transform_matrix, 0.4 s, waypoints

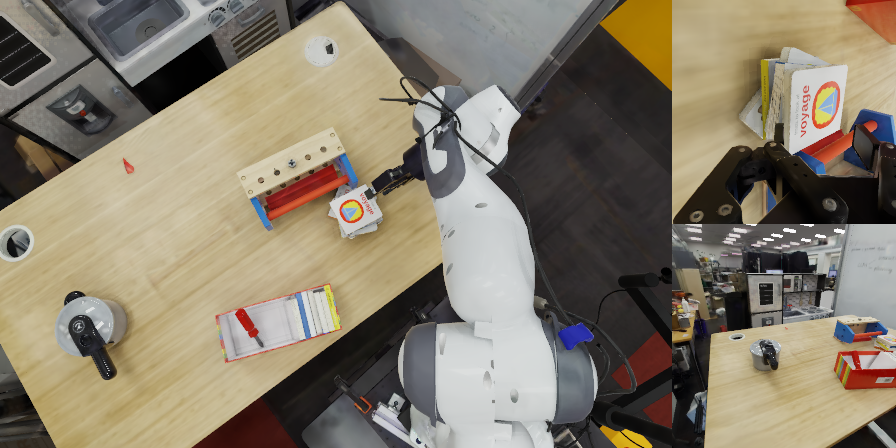R 497 -223 103, 17 69 -71, 15 69 71, 59. Camera 368 15 1044, 14 -12 -98, -66 -75 0
matrix: -0.973 0.149 0.174 0.497 0.228 0.689 0.688 -0.223 -0.017 0.709 -0.705 0.103; gripper: 0.059

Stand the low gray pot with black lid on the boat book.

matrix: -0.974 0.158 0.163 0.488 0.227 0.692 0.686 -0.227 -0.005 0.705 -0.709 0.150; gripper: 0.058
